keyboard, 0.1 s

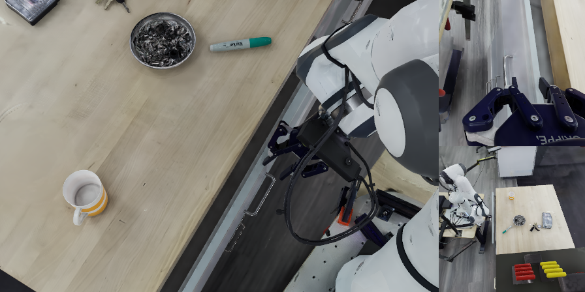R 119 1080 384, -60 75 -28, -75 -41 52, 44. Camera 1057, 0 93 37, 100 0 0

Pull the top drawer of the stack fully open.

> a5 f2 w3
